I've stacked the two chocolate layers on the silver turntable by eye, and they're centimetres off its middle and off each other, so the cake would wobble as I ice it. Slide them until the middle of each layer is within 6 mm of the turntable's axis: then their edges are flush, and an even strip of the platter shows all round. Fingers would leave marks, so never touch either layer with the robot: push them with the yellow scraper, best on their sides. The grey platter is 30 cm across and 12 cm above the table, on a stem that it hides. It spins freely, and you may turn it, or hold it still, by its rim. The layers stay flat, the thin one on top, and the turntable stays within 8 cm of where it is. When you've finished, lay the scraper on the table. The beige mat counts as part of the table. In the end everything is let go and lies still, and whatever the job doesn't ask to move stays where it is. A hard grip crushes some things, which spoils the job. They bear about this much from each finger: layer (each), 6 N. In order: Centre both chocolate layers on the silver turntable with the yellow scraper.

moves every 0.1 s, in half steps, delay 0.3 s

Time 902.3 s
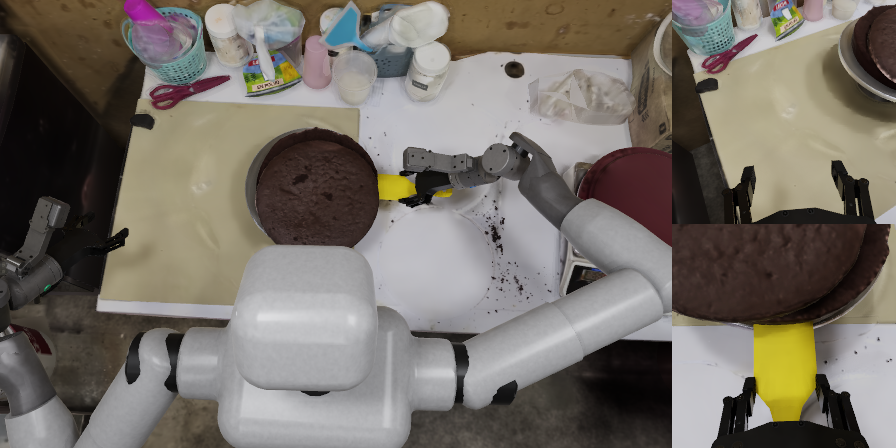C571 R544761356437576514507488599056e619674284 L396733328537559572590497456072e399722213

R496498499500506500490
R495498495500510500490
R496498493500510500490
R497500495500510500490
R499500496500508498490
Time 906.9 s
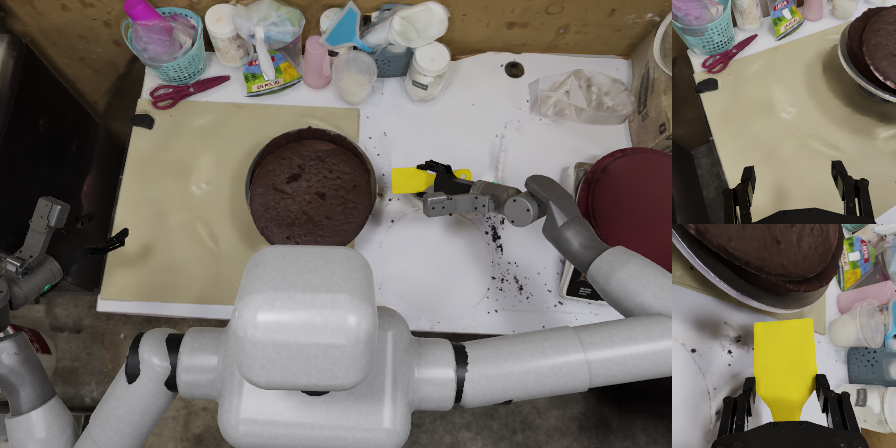C571 R551752356433557547489430570056e625671263 L396733328537559572590497456072e399722213

R458468415515464515490e502500477
R464472424511470514490e501502484
R473478438507476513490e502502487
R484486462504486509490e501502494
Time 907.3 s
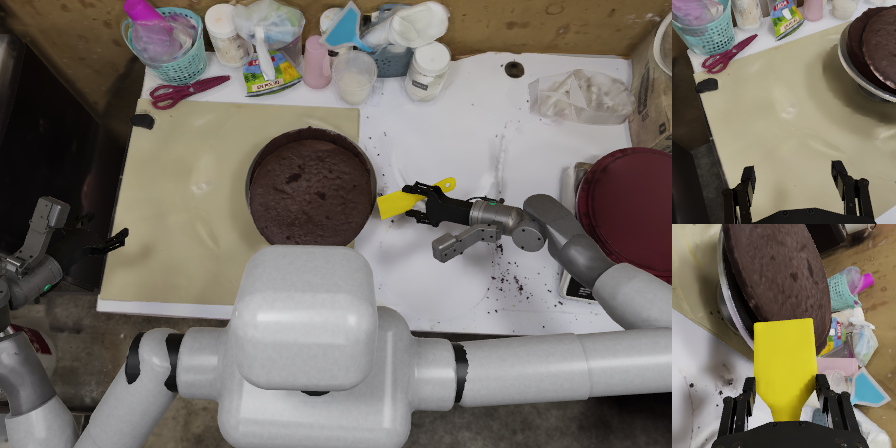C571 R542745338416542534479416551056e625670258 L396733328537559572590497456072e399722213

R493494487e500500498
R497498496
hold
hold
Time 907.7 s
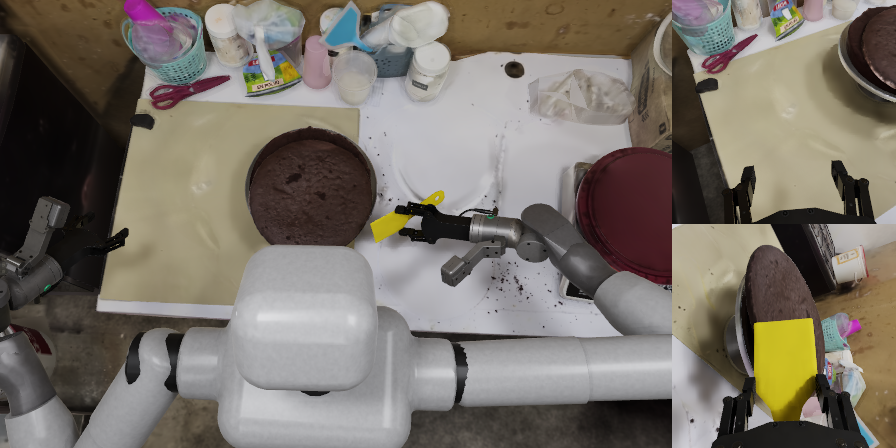C571 R538742330410536526478414545056e625670256 L396733328537559572590497456072e399722213

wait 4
Re500498500
R500498500504500499490e501502496
R500498500510498498490e502510489
R496496503516496499490e503520485
R493494504522496498490e505528483
